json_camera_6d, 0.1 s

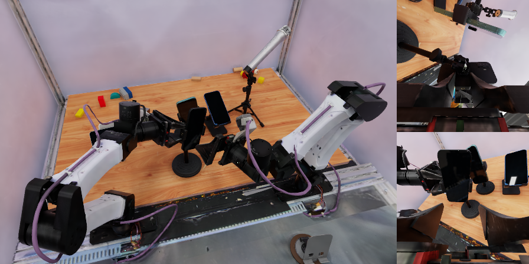R 37 37 798, -64 -54 55, 72 -15 68, 85. L -46 -5 821, 74 -16 65, 19 -89 -42, 35. Camera 779, 0 -71 -70
{"right": {"position": [0.037, 0.037, 0.798], "rotation": [0.282, -0.828, -0.484, 0.716, -0.154, 0.680], "gripper": 0.085}, "left": {"position": [-0.046, -0.005, 0.821], "rotation": [-0.643, -0.437, 0.629, 0.186, -0.886, -0.425], "gripper": 0.035}}

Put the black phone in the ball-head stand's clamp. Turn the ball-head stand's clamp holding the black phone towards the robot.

{"right": {"position": [0.042, 0.060, 0.809], "rotation": [0.213, -0.844, -0.492, 0.705, -0.215, 0.675], "gripper": 0.086}, "left": {"position": [-0.099, -0.019, 0.794], "rotation": [-0.575, -0.506, 0.643, 0.186, -0.846, -0.500], "gripper": 0.000}}
